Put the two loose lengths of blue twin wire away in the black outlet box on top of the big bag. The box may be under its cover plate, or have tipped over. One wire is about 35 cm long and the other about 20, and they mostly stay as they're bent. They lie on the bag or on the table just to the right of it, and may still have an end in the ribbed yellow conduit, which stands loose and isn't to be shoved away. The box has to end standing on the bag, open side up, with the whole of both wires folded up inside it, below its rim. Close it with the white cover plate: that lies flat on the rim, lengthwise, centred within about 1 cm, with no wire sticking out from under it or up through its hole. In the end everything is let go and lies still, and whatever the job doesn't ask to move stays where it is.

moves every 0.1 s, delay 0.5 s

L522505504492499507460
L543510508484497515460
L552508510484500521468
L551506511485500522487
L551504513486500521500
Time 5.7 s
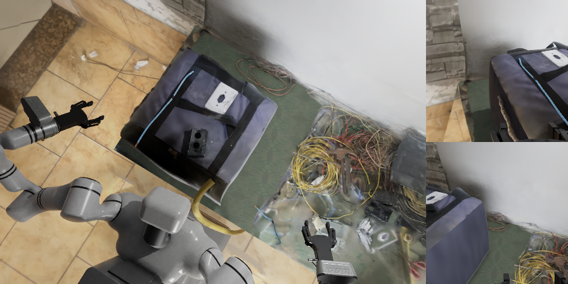C578 R581762240504557582600501494062e543754160 L398763332563558552565499424062e355749259

L549502514488501520500
L530493514496500513500
L531491514497500510500
L524499507494499509500
L538495510493499509500
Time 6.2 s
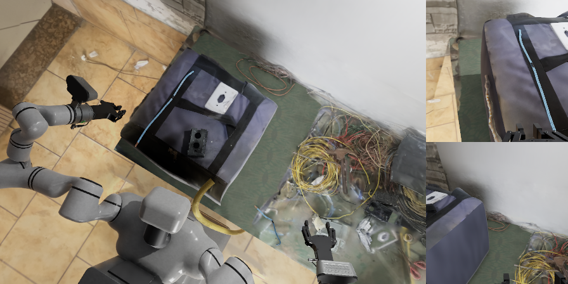C578 R581762240504557582600501494062e543754160 L423772334538588527572490431019e356729282

L528500506494499508500
L543499506492500510500
L547507508486496517500
L542502502491499509500
L522499495497501502500
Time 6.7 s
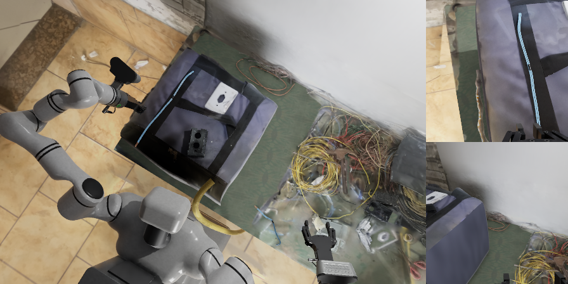C578 R581762240504557582600501494062e543754160 L435773339519597516576496435019e374710306

L502500498
hold
hold
hold
L500512504
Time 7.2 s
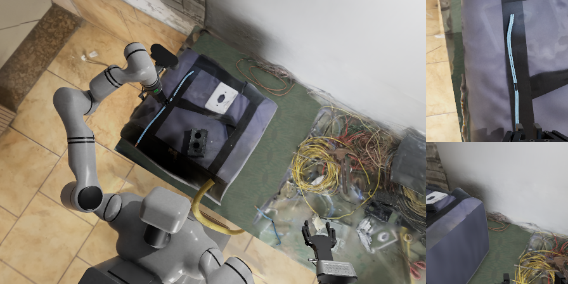C578 R581762240504557582600501494062e543754160 L452775342501600501579500438019e407708319

L501521507
L500523506499501500500
L501518505
L500511504
L501509501
L500510501
L500510500
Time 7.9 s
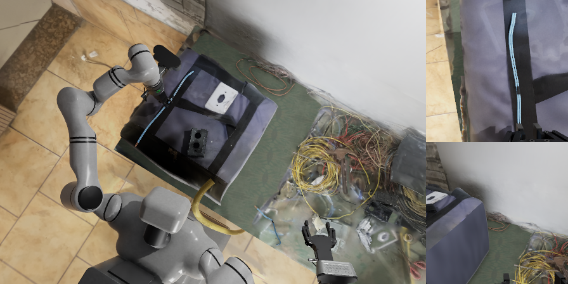C578 R581762240504557582600501494062e543754160 L452780344500600500578500437019e408711320

L500508500
L500506500
L500506501
L500506501
L500506500
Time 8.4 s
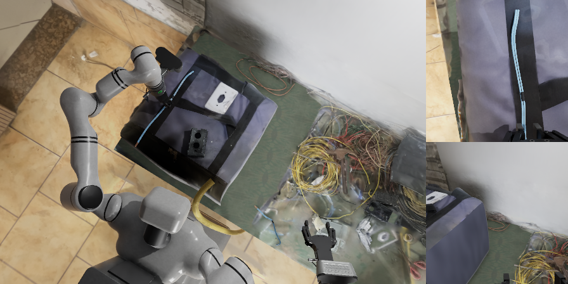C578 R581762240504557582600501494062e543754160 L452785345500600500578500437019e408714320

L500505500
L500503500
hold
hold
hold
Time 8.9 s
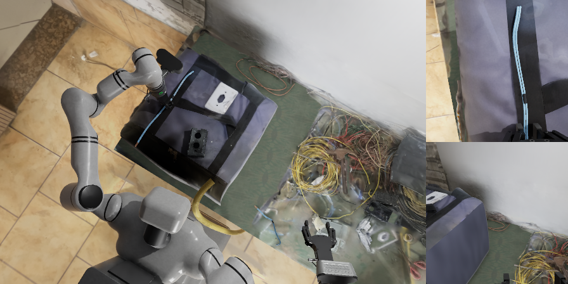C578 R581762240504557582600501494062e543754160 L452788345500600500578500437019e408716320

L500502500
L500504500
L500505500
L500506500
L500500500
L500500500
L500499500
L500498500
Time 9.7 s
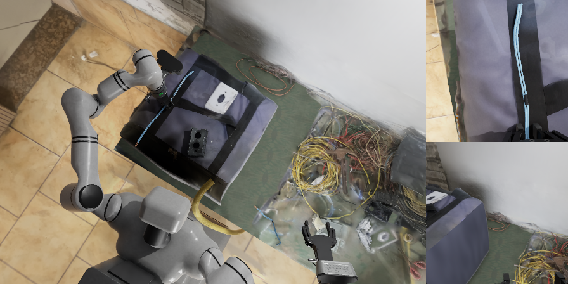C578 R581762240504557582600501494062e543754160 L452790346500600500578500437019e408717320

hold
L500501500500500500495
L501503500500500500495
L501504500500500500492
L500504499500500500495
L500505499500500500495
L500505499
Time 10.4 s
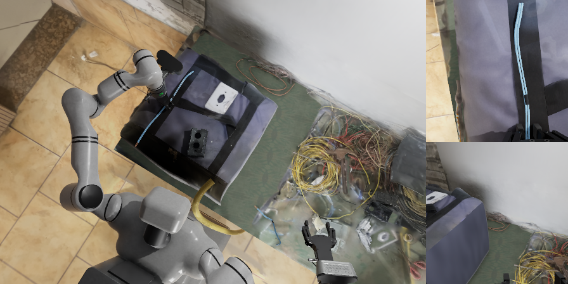C578 R581762240504557582600501494062e543754160 L452790346500600500578500437018e408717320

L500504499499500500492
L500504499499500500494
L500503499
L500503499
L500503499
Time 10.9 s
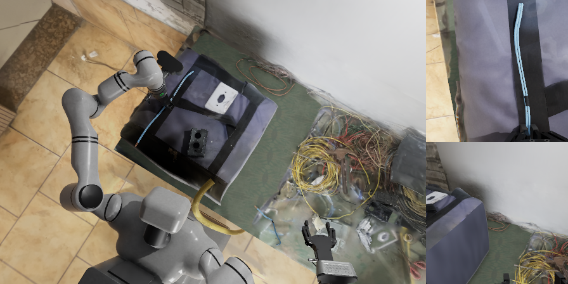C578 R581762240504557582600501494062e543754160 L452791346500600501578500437006e408717320

L500503499
L500503499
L500503499
L500503499
L500503499
L503486497
L507470495
L512459496
L511458497
L515462494
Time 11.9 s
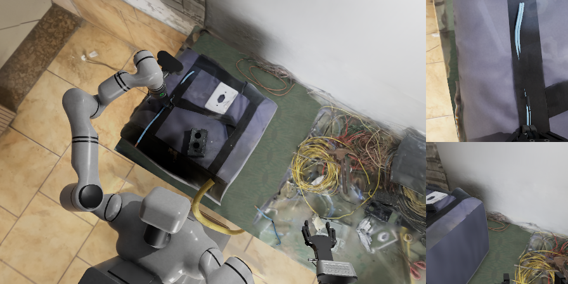C578 R581762240504557582600501494062e543754160 L452791346500600500578500437003e408717320

L519466492
L527477487499500496497
L533487484497500494497e513489495
L527494486497501495497e510491496
L528495487498500495497
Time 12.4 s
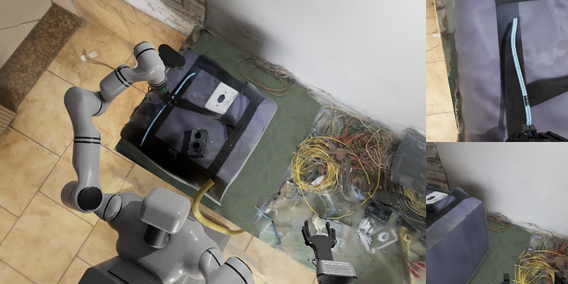C578 R581762240504557582600501494062e543754160 L457775343499600499578500438003e414709319

L531498485497500495498
L535499483496501494497
L522499489497501496497
L521500488498501496497
L529500485497500495497
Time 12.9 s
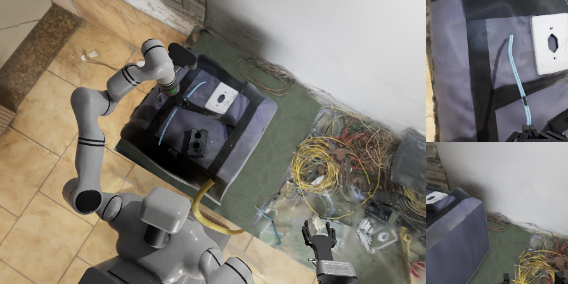C578 R581762240504557582600501494062e543754160 L470768337507600496578493438003e422704317

L535499482496501494497
L522499489498500497497
L521499488498500497497
L529499485497500495497
L535499482496501494497
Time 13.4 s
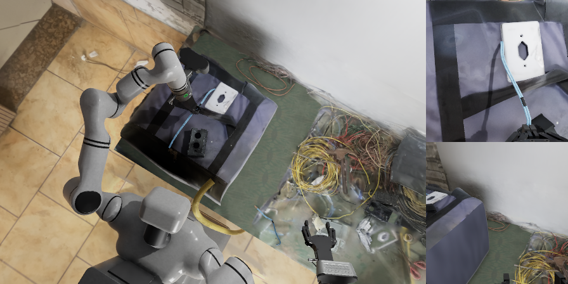C578 R581762240504557582600501494062e543754160 L482768331514599492577484439003e427705316

L521500488497501496497
L521500488498501496497
L528500486497500495497
L534500482496500494497
L525511486499500499497
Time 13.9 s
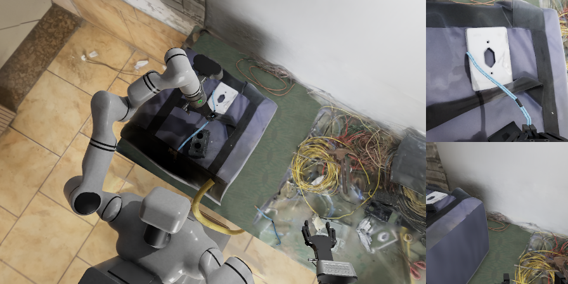C578 R581762240504557582600501494062e543754160 L496768325522597487576475440003e434706314

L517521490502501503497
L507529495505501506497
L502529498505500506497
L500522498504501505497
L500518499503501504497
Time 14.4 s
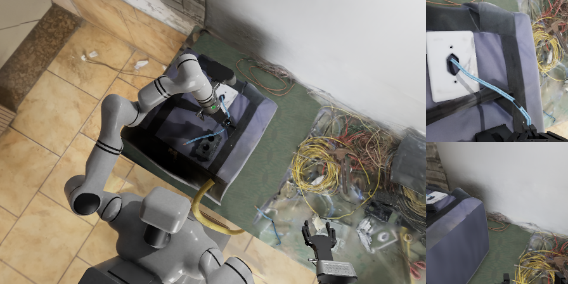C578 R581762240504557582600501494062e543754160 L509769319529594483574467441003e440707312

L500516499503500504497
L500514499502500504498
L500511499502501503498
L500508500
L500506500501500501497
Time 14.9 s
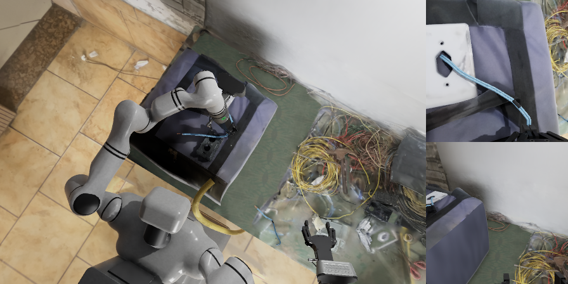C578 R581762240504557582600501494062e543754160 L512781317520597489576478439003e447711309

L500506500
L500504500501500501497
L500504500
L500505499
L500505500
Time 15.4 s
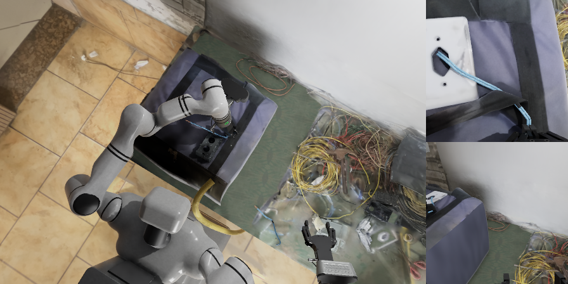C578 R581762240504557582600501494062e543754160 L512787317515599493577484438003e450713307

L500504500500500501497
hold
hold
hold
hold
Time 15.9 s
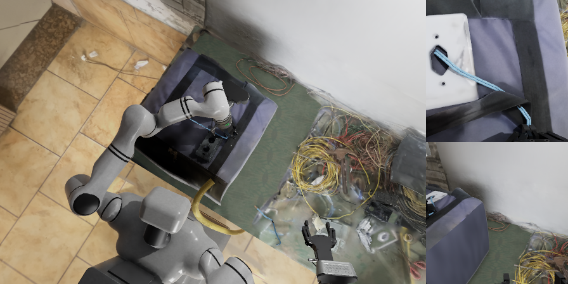C578 R581762240504557582600501494062e543754160 L512789317514599494577485438003e450714307

L500499500500500500514
L500498500500500500511
L499487500500500499540
L499476500499500498540
L497465500499500498538
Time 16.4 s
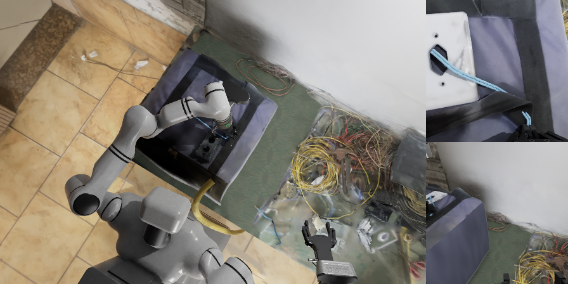C578 R581762240504557582600501494062e543754160 L512790317513599494577486438003e451714306

L493459499500499499519
L490467501503519499508
L488478503506538498500
L486486504507544499500
L485489505508548500500
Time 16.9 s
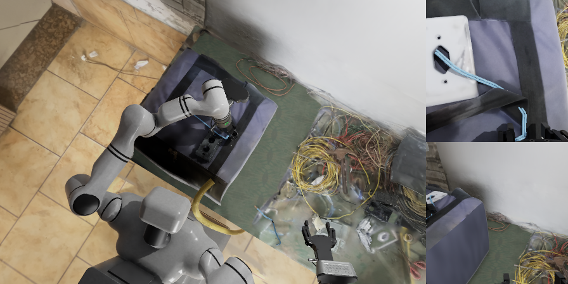C578 R581762240504557582600501494062e543754160 L511784317514599493577485438048e450712307

L485492506507547500500
L484492506506548500500
L483492506506548501500
L484492506506548501500
L484492507505548501500
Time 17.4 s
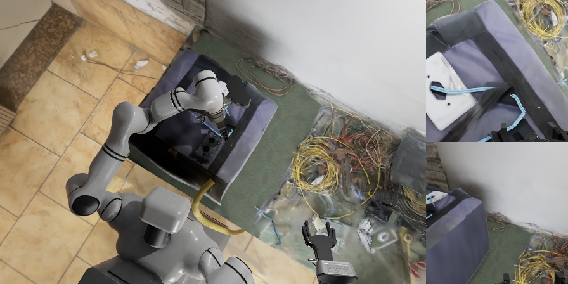C578 R581762240504557582600501494062e543754160 L504771318511599495521492402061e447704307

L484492507504548502500
L483493507504548502500
L484492506503548502500
L484492506502548502500
L484492506502547502500
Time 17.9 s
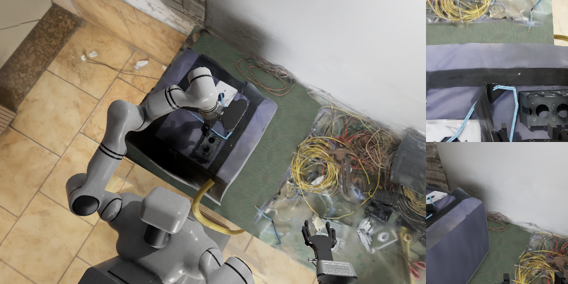C578 R581762240504557582600501494062e543754160 L497768320506600497439502421061e445702308

L491495504502526501500
L497498502501504501500
hold
hold
hold
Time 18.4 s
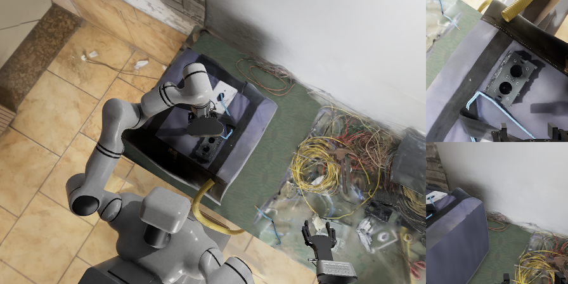C578 R581762240504557582600501494062e543754160 L488764323501600499400501504061e443700308

hold
L506510484499510500500
L512520468499519500500
L516525459499523499500
L516525460499524499500
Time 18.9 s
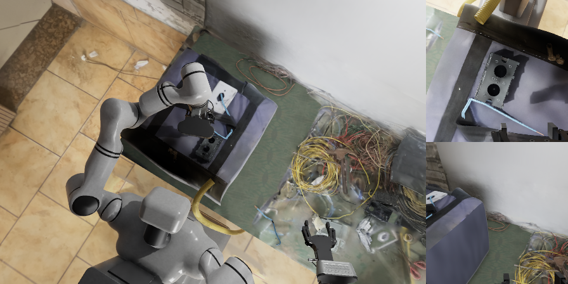C578 R581762240504557582600501494062e543754160 L487763323500600500401500517061e442700308

L510524473499515500500
L505524486499506500500
L501521496
L500517498
L500510499500500500492
L500505500500500500492
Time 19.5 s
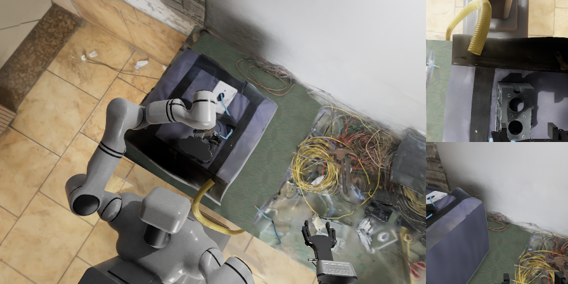C578 R581762240504557582600501494062e543754160 L493773308500600500412500548061e444705309

L501502500500500500484
L500502500500500500486
L500501500500500500487
L500501500500500500492e498496500
L500500500500500500492
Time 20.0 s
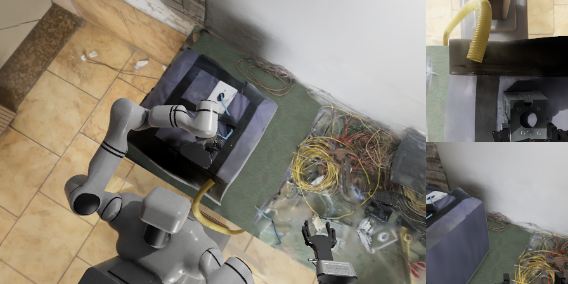C578 R581762240504557582600501494062e543754160 L494781306500600499414500551058e444710310

L501499500500500500492
hold
L498490502499499497490
L494480504497498494490
L485481511492494485490
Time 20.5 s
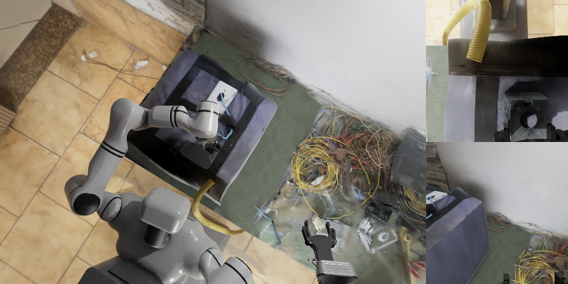C578 R581762240504557582600501494062e543754160 L494782306500600499414500551056e443710311

L477487517488491478490
L469495522489490476490
L468500521490489475490
L467505518490489475490
L466509517490489475490
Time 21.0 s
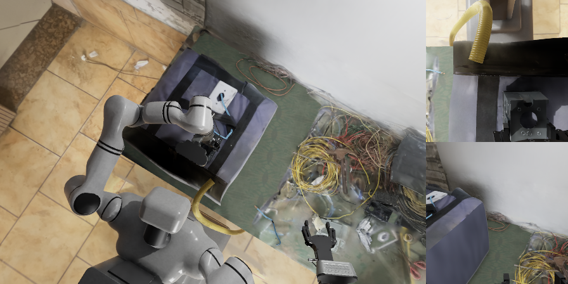C578 R581762240504557582600501494062e543754160 L493776306512599493414514549056e431711313

L466511515489490476490
L467511513488490476490e445558449
L471510511486490475490e464558447
L472510509485491475490
L484511505490494485490
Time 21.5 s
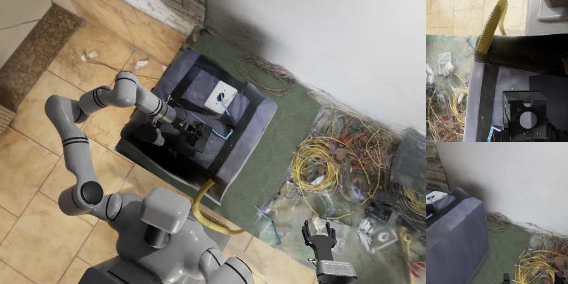C578 R581762240504557582600501494062e543754160 L479773315559579483427561531056e389729314

L495512501494497496490
L502505499
L501502499
hold
hold
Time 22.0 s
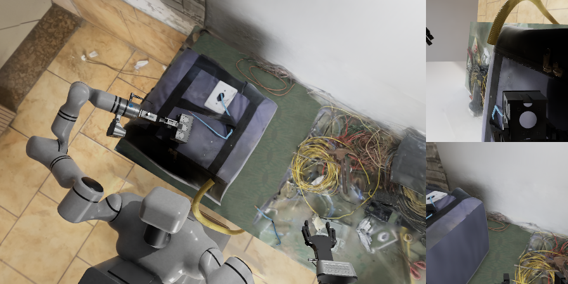C578 R581762240504557582600501494062e543754160 L465778321586547482454588511056e369751294

hold
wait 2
L499501501500500500514
L496503501500500500507
L492503502500500500505
L489503502
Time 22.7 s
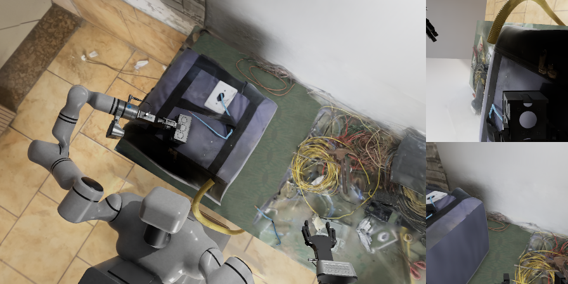C578 R581762240504557582600501494062e543754160 L465779321586547482454588510056e369754292

L485499504
L481496505
L486481505501500503500
L493468503501500506500
L501476504505501516500
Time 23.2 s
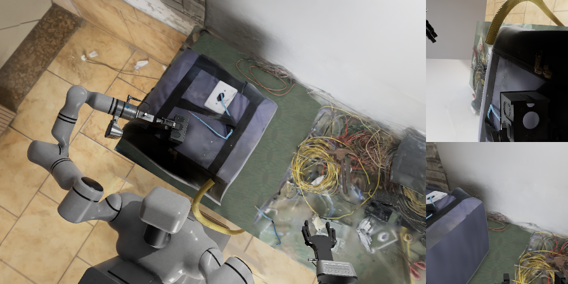C578 R581762240504557582600501494062e543754160 L463780321587546481455589510061e368752292

L504493505508501525500
L507497506510502527500
L507496507509502527500
L507494508509502528500
L509492508510502527500
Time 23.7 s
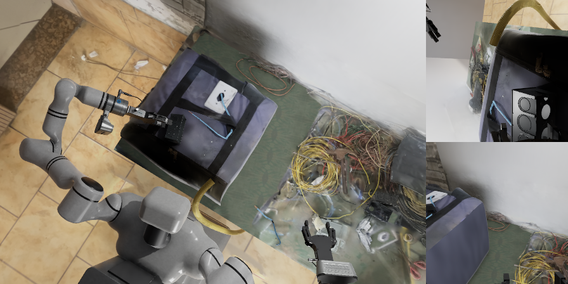C578 R581762240504557582600501494062e543754160 L458772323583552482448585509061e367745295

L511491508510502526500e565462527
L511491507509503526500e574468519
L513493503507503526500
L514493503507502526500
L511494500505502515500
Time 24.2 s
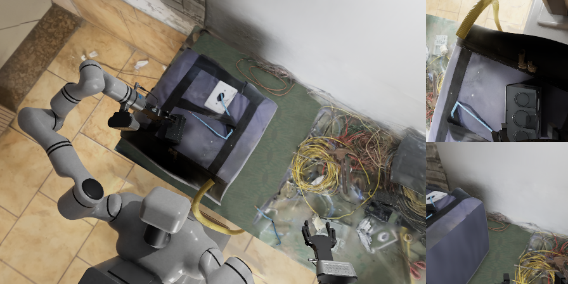C578 R581762240504557582600501494062e543754160 L460773325547588488414548515061e380721311

L508496497502502503500
hold
hold
hold
hold
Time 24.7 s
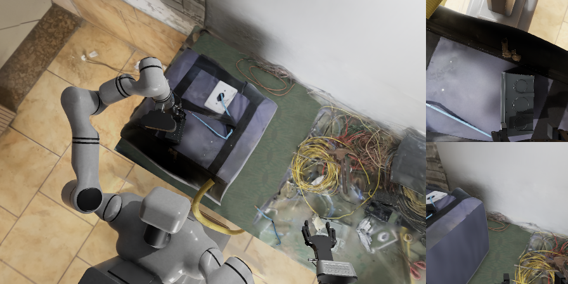C578 R581762240504557582600501494062e543754160 L464771329502600500402502520061e413706319

L498505491
L496509484499500500500
L495509483
L496508486
L499509492e495496500
L500509498e497495499
L500506501
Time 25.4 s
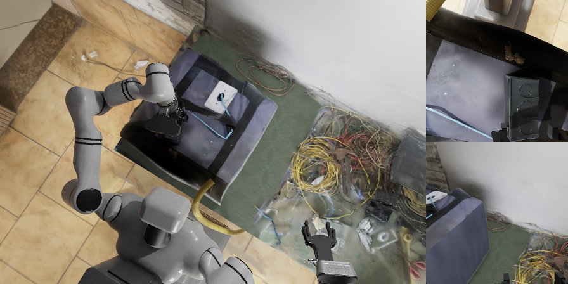C578 R581762240504557582600501494062e543754160 L464772325500600500402500521061e416706319

L500506500
L499506500
L500506500
L500506499
L500505499500500501492
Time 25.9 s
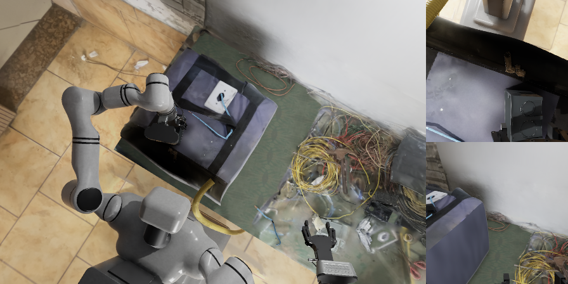C578 R581762240504557582600501494062e543754160 L463776321500600500402501521061e413706319

L500505499500500501492
L501503500500500500484
L500501500500500500484
L500501500500500500484
L500501499500500500488
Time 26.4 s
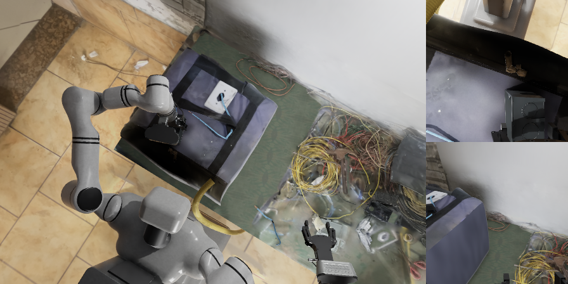C578 R581762240504557582600501494062e543754160 L463779321500600500402500521059e413708319

L500501500500500500492
L500500500500500500492
L500490500499500497492
L500480500498500494490
L500483501497499484490
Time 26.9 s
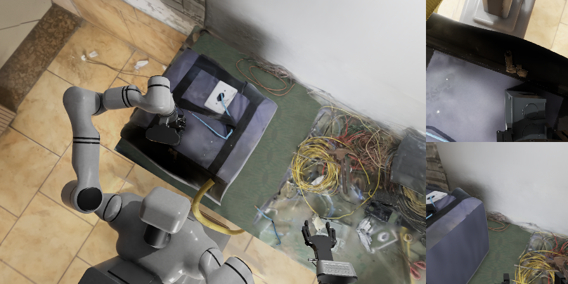C578 R581762240504557582600501494062e543754160 L463779321500600500402500520046e413708319

L500490501495499476490
L494500503494498474490
L495506503493497474490
L494511502492497475490
L495511500492497474490
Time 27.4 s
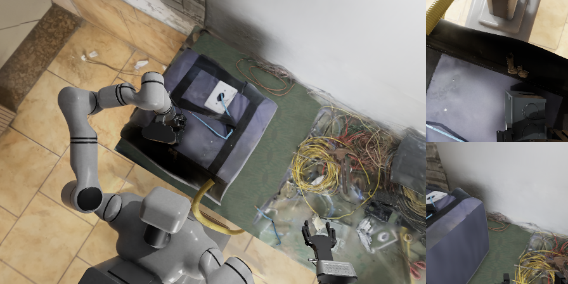C578 R581762240504557582600501494062e543754160 L464775321509600498403509522046e407708318

L496512499492497474490
L497513498491498475490e475560464
L498512498493498486490e491541478
L500512497495498496490
L502504499
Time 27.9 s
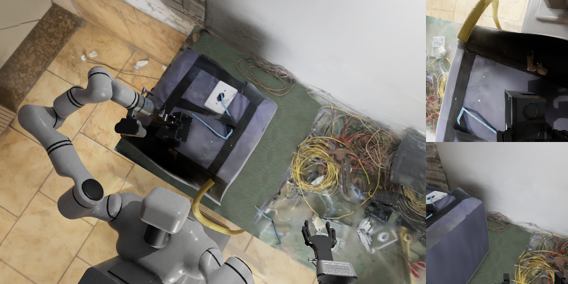C578 R581762240504557582600501494062e543754160 L465774322559580488422560519046e376724309

hold
hold
hold
L497503501500500500514
L494505501500500500508
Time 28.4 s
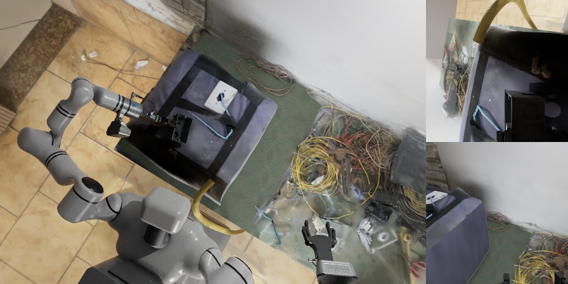C578 R581762240504557582600501494062e543754160 L464779321575565484437576513046e367741299

L491505502500500500505
L488503503
L486500503500499501492
L483499503500499502492
L488499503503500514484
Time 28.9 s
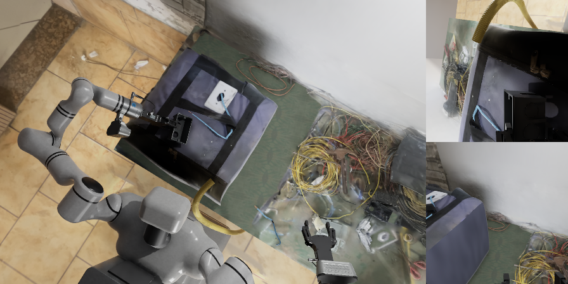C578 R581762240504557582600501494062e543754160 L464780321575564484437576513051e367741298

L494501502506500525488
L500496502510503527493
L499496502510503528500
L500494503509503528500
L502492504509503527500
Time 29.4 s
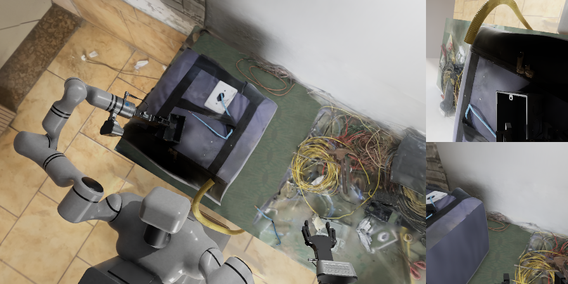C578 R581762240504557582600501494062e543754160 L456782322569571485430571510043e368737299

L504493503509503526500
L506494500508504526500e577480515
L506495499505503515500
L507496498502503503500
hold
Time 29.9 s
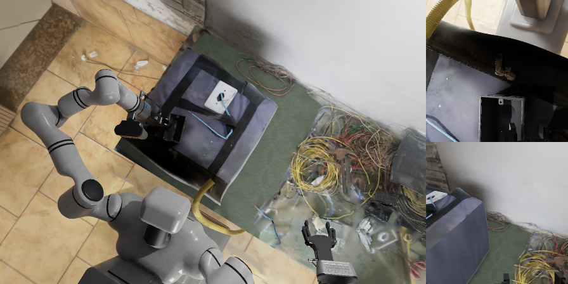C578 R581762240504557582600501494062e543754160 L454783323523597494404524517037e385718314

hold
hold
L500501500500500501492
L500503500499500501492
L501502499499500501484
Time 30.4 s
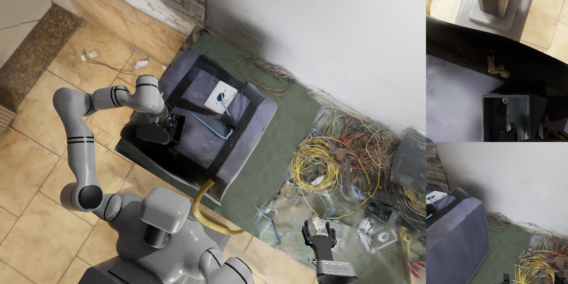C578 R581762240504557582600501494062e543754160 L456781323501600500402501521037e405711320

L500501500500500500484
L500500500500500500484
L500500500500500500488
L501500500500500500490
L501500500500500500493
hold
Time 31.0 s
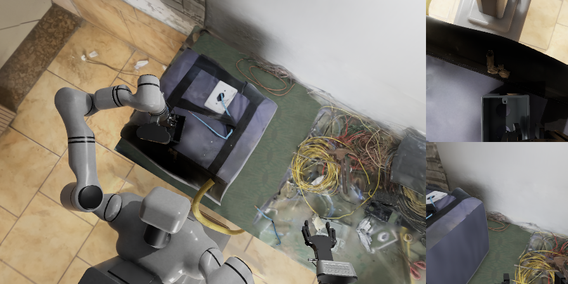C578 R581762240504557582600501494062e543754160 L455782323500600500402500521022e406711320

hold
R498500508496486482462 L500493498501493500500
R495501517492473463462 L501486497501487500498
R493500521491468459475 L501489493501473499499
R494500520491467460493 L502495490500458499499
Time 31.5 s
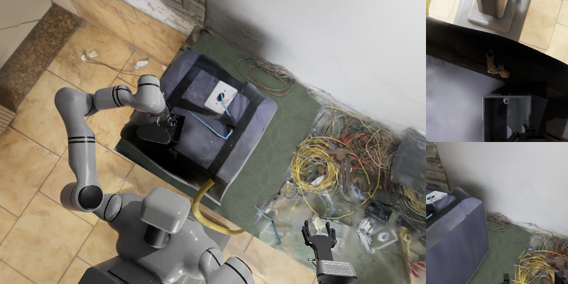C578 R581762240504557582600501494062e544754160 L456782323500600500402500521002e406711320

R495500521491466460500 L503498489500455500499
R494500521491466461500 L504499490500455500499
R494500520491465462500 L506500490500456499499
R494500520491463462500 L507501492501455500499
R495499521492462463500 L508502493501458500499
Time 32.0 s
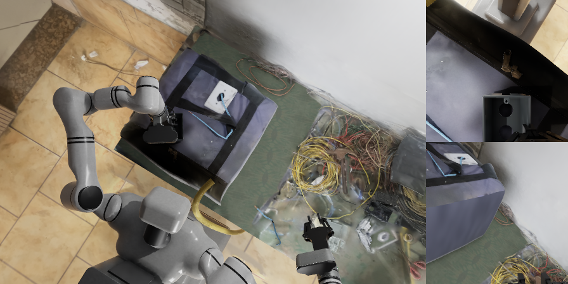C578 R579762247504564577577449539025e550752166 L456779320500600500403500478002e407708319

R495499521492462464500 L509503493500462499499
R495499520492462465500e518479515 L506507495500480499499e504507502
R495498520492461466500e517477515 L503510497e503511503
R498498512495478481500 L500508497
R500497504499495495500 L500503499
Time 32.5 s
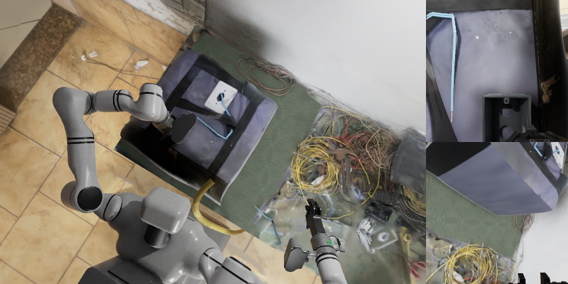C578 R576763257503571570498430572025e560748174 L458779316499600500448500415002e408706319

hold
hold
R499500508496482486500 L500501499499500500514
R497501517493464472500 L500501499499500500513
R496498521493459469500 L500499499500500500509
